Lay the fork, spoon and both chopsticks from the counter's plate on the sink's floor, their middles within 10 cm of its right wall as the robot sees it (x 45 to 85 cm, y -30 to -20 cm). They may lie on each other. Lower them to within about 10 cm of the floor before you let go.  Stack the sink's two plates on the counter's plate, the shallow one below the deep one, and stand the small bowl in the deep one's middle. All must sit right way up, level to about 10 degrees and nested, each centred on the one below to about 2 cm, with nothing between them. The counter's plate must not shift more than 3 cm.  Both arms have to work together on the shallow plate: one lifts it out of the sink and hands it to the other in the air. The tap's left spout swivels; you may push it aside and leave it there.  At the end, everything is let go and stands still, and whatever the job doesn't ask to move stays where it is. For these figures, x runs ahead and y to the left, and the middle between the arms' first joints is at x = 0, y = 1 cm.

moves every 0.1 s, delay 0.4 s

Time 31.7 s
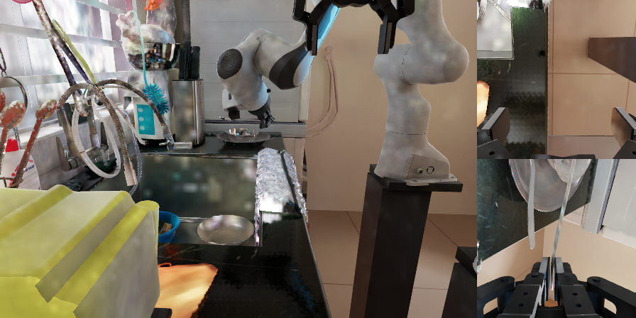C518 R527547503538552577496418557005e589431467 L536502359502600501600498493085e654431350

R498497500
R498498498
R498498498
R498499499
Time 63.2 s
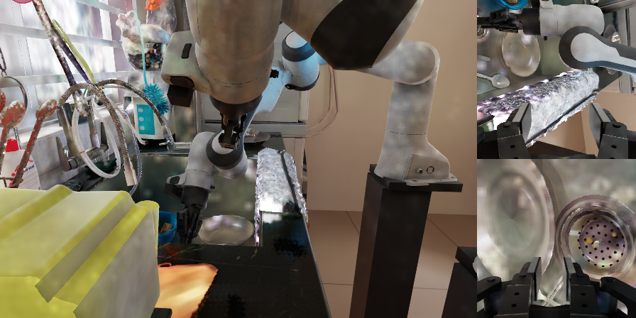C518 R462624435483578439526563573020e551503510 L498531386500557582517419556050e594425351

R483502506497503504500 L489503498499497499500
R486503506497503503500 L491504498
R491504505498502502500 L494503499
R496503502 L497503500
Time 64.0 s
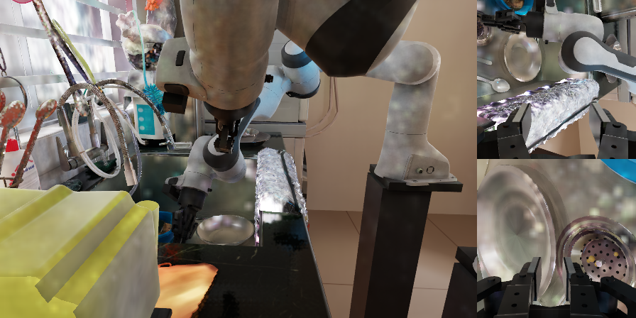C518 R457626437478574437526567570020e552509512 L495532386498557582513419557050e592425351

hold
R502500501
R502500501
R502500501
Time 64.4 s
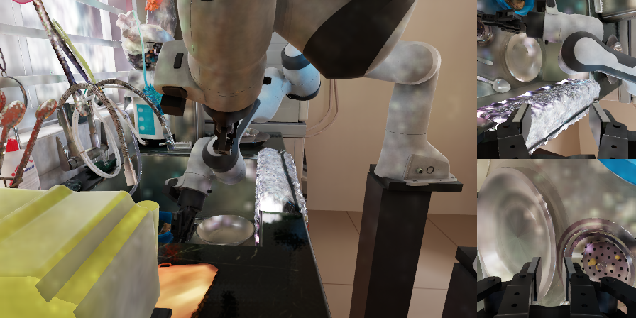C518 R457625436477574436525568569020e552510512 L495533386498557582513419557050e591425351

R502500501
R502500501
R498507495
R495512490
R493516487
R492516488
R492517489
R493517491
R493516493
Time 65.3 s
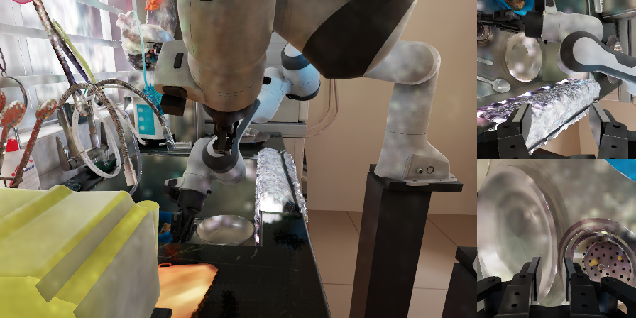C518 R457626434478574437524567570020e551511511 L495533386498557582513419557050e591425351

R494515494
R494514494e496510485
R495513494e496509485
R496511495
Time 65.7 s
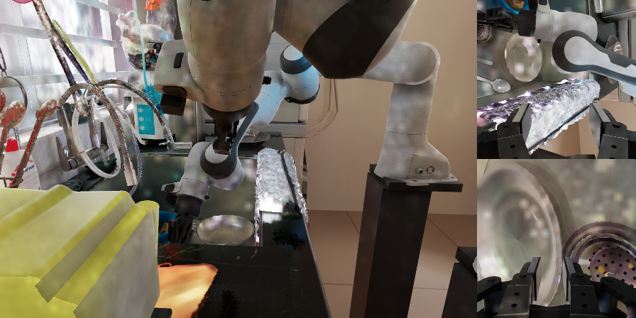C518 R455629431477575437524567571020e550513507 L495532386498557582513419557050e591425351

R496510495
R497509496
R497509498
R498508499
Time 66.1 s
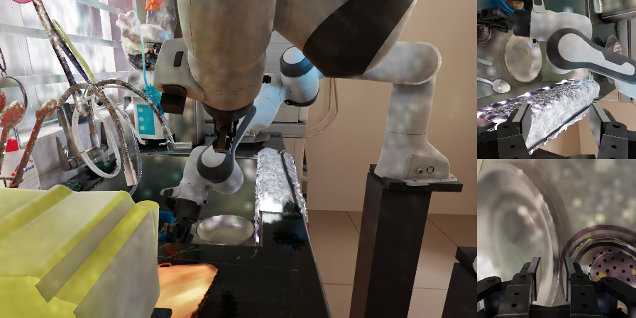C518 R455632429477575437525567570020e549515504 L495532386498557582514419557050e591425351

R498507499
R499507499
R499506499499500499480
R500506499499500499480
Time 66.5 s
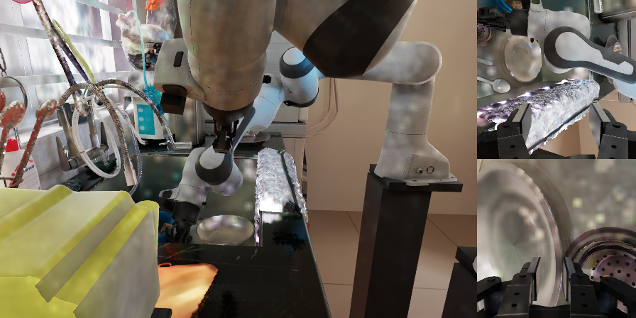C518 R454632429477575438525566571020e549515503 L495532386498557582513419557050e591425351

R500504499499500499484
R500502499499500500491
R500502499500500500491
R500502499500500500491
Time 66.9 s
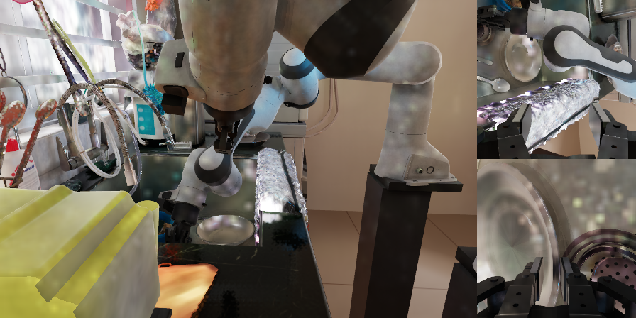C518 R454633429477575437525567570009e549516502 L495532386498557582513419557050e591425351

R501502499
R501502500
R501502500
R501502500
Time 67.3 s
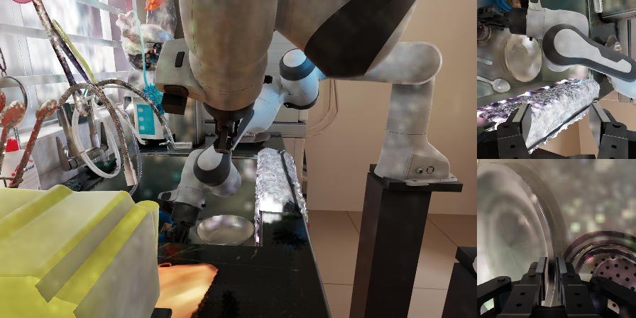C518 R453633428478574437525567570009e549516502 L495532386498557582513419557050e592425351

R501502500
R501502500
R501502500
R501502500
R501502500
R501502500
R501502500
R501502500
R501502500
R501502500
R501502500
R501502500
R501502500
R502487503 L498501501501499499500
R503472506 L497502501502498499500
R504466507 L496502502502497499500
R508453511 L495503502502496498500
R514444515499500500492 L495504502502496498500
R518444517 L494504503502496498500
R526442520497501499493 L494504503503496497500
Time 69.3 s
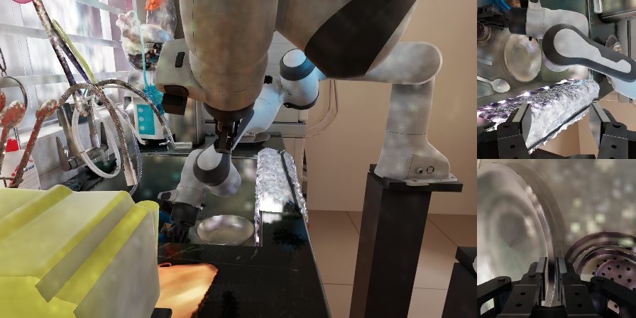C518 R453632428477574437525567570008e549515503 L495532386497556583513418556050e592425351

R531442520496501499494 L493505503503496497500
R536442520495500500494 L493506503503496497500
R538441520495500500494 L492507503503496497500
R539440519495499501494 L492507503503496497500
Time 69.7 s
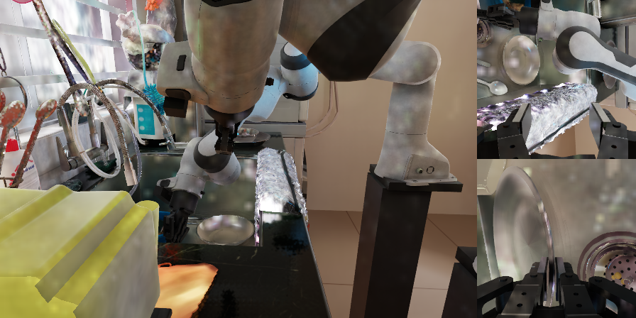C518 R453622430477573436523568570006e550508507 L495532386496555583510418556050e592425351

R540440518495498502494 L492507503502496497500
R540440517495498503494 L492507503502496497500
R540440516495498503494 L492507504502496498500
R540441516496498502494 L492506504503496498500
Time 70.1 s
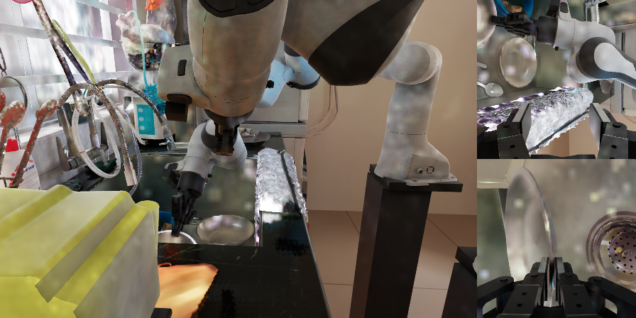C518 R459611435478570432523572566006e554500517 L494533387494554584507416554050e591425351

R540441515496497502494 L492507505503496497500
R540442514497497502494 L492507504503496497500
R540442513497496501494 L492507504502496497500
R540442511497496501494 L492507504502496497500
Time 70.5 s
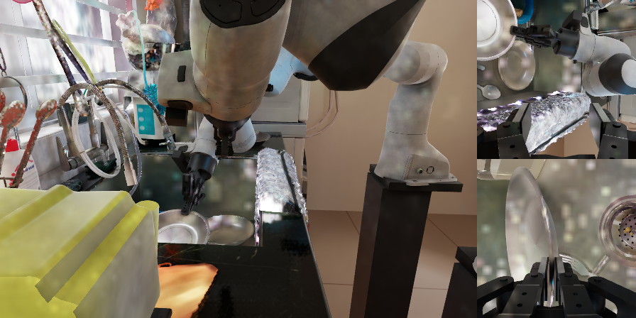C518 R466595440476564427521577560006e563492529 L493534387491552585503415553050e590426351

R539443510497496500494 L492507504502496497500
R538444510497497500494 L492507504503496498500
R538445509497497500494 L492507504503496498500
R537447508497497500494 L492507504503497498500
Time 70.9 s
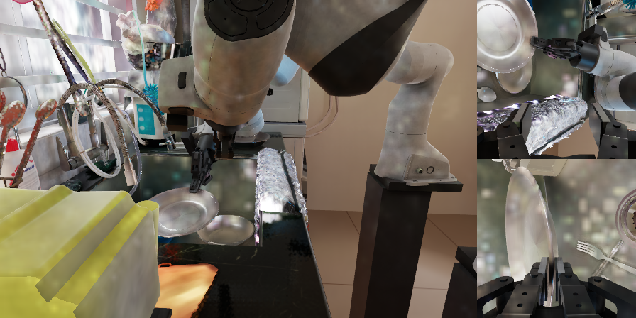C518 R471581444476559423518581556006e572485537 L492534388489551585500414551050e589426351

R536451507498497500494 L492507504502497498500
R532463505 L492506504502498498500
R530469503500498499494 L493506504502498498500
R529475501 L493506504502498498500
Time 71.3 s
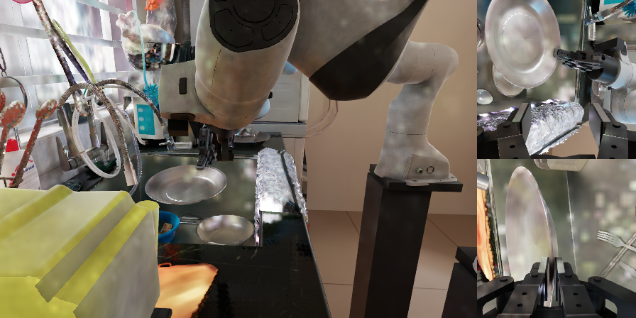C518 R476565446476554419515584552006e581479542 L491535388487549586497413549050e588426351

R528477500500498498494 L493505503501498498500
R527479501501498498494 L493505503501498498500
R526482502501498498494 L493505503
R524486502501498497494 L493504503
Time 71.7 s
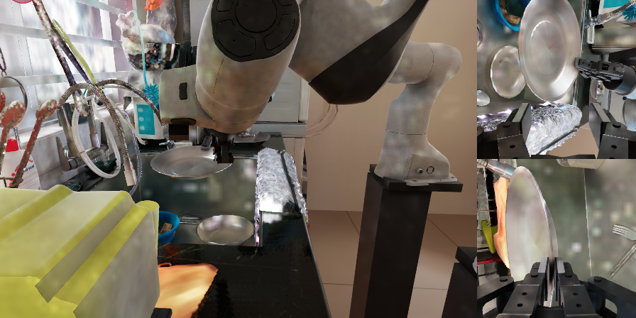C518 R479556448475551417513586549006e588476545 L490536389486548586495412548050e588426351

R524488501502499497494 L493505503501498499500
R523489500502499497494 L493505503
R523490499502499497494 L494505503
R523490499502499497494 L495504503501499499500
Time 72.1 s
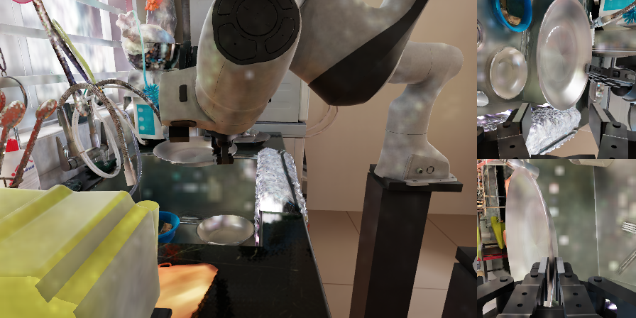C518 R481549448476548416511587547006e591474547 L490536389485548586494412548050e587427352

R523493500502499496494 L495501501
R522496500503499496494 L496499500
R521498500503499496494 L497498499
R521499499503499496494 L498498500
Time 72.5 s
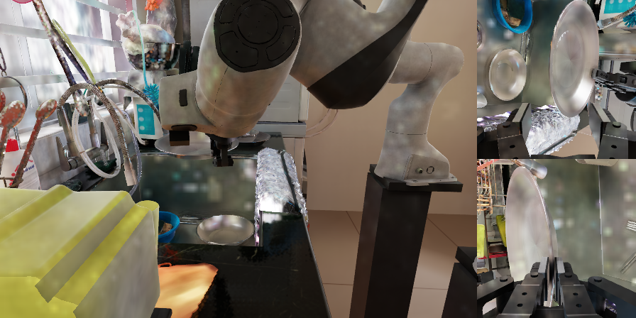C518 R481546448476547415511588546006e593474547 L489537390484547587492412547050e586427352

R520500499503499496494
R520500499503500496494
R518500499503500497494
R514500500503500497494
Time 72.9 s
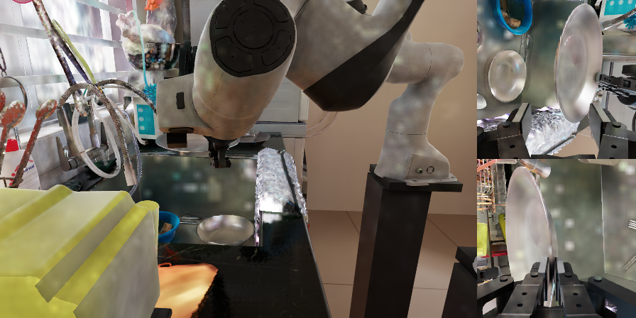C518 R482545449476547415510588546006e595473547 L488537390484547587492412546050e585427352

R507500500
hold
R498500500
R497500499
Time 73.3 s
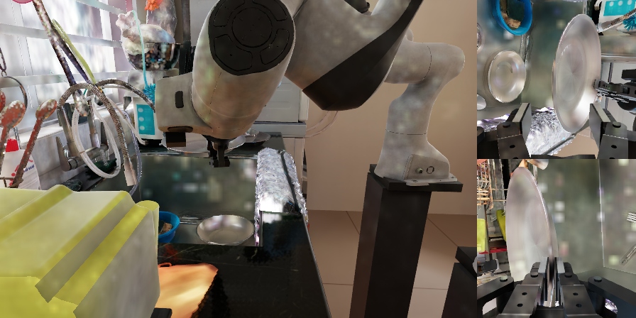C518 R486545448478549416512587547006e596471547 L488537390484547587491412546050e585427352

R497500499
R497500499
R497500499
R497500499
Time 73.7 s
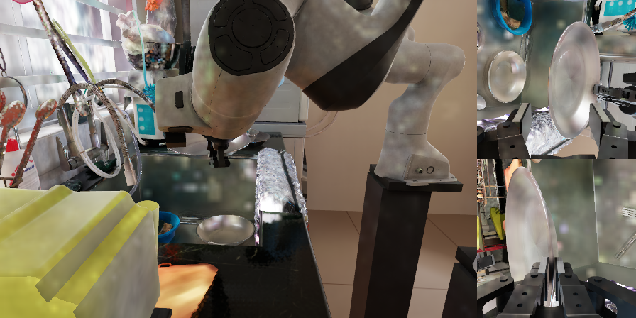C518 R488545449478551417514586549006e597468546 L488537390484547587491412546050e585427352

R497500499
R497500499
R497500499
R497500499
R497500499
R497500500
R498501500
R498501500
hold
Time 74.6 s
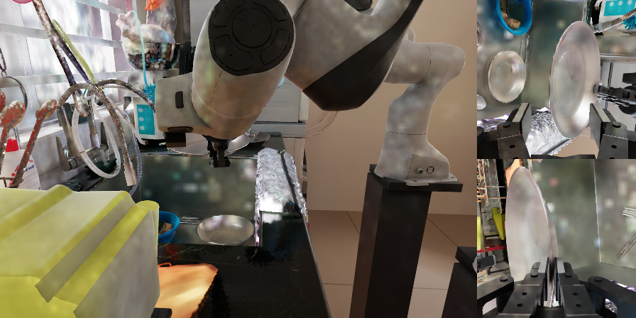C518 R487545448478550416514586548006e597469547 L488537390484547587491412546050e585427352

hold
hold
hold
hold
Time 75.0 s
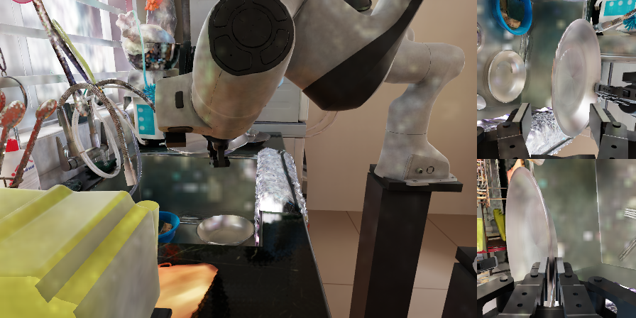C518 R487545448478550416514587548006e597469547 L488537390484547587491412546050e585427352

hold
L499510510503500499480
L496518520505500498480
L495525527506501497484
L495523522504502499493
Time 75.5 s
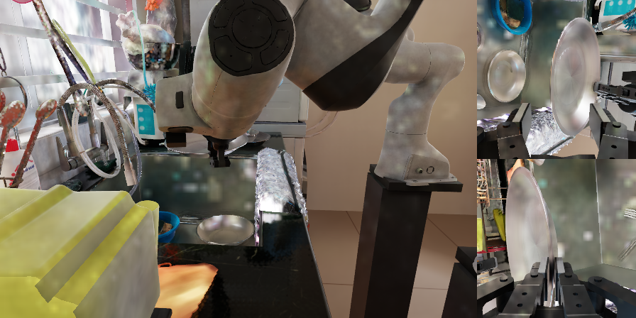C518 R487545448478550416514587548006e597469547 L488537390484547587491412546050e585428352

L493520520502502500500
L490515516
L489511515501501503500
L490508511500501503500
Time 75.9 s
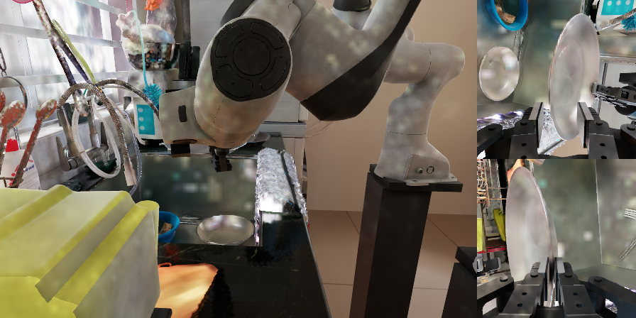C518 R487545448478550416514587548006e597469547 L489542396485543589487410541030e581429353

L490508510500501503500
L491508508499501503500
L491508508499501504500
L491507506498501504500
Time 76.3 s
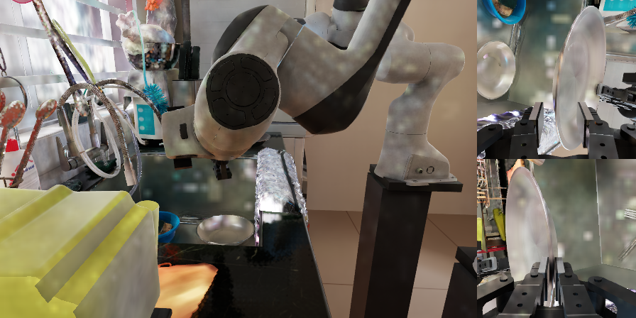C518 R487545448478550416513587548006e597469547 L488545401486541590485409539030e577431354

L491507506498501504500
L491507506498500504500
L491508506497500504500
L491508505497500503500
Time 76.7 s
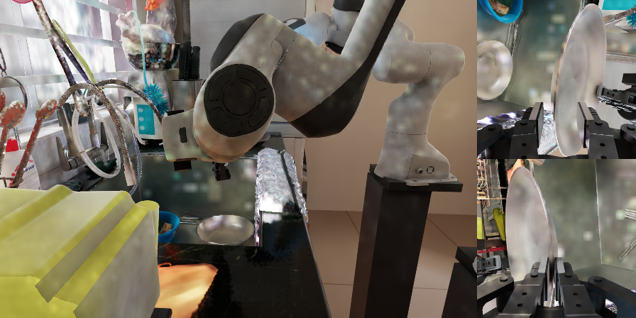C518 R487545448478550416513587548006e597469547 L488546404487540591486409538030e576432355

L492507503497501503500
L491506501497500503500
L491506499497500503500
L492506499497500503500
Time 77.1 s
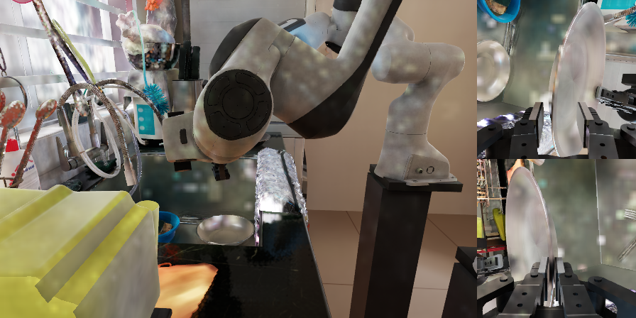C518 R487545448478550416513587548006e597469547 L487547406487540591486408538030e575432355

L492505499497500503470
L493504500498500503470
L495503500498500502474
L498502500499500502484
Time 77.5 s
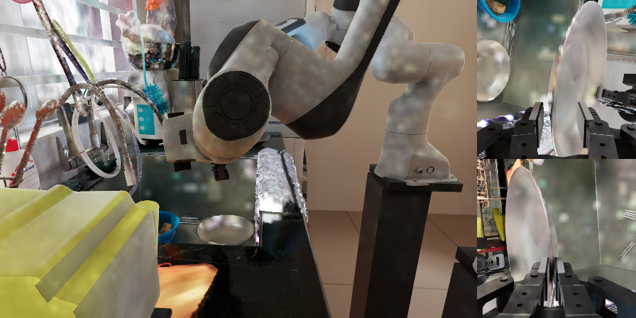C518 R486545448478550416513586549006e597469547 L487547407487540591486409538030e574433356

R502500499 L499499501500501501493
R502500498 L499497500501500501494
R502500498 L499497500501500500494
R502500498 L499497500501500500494
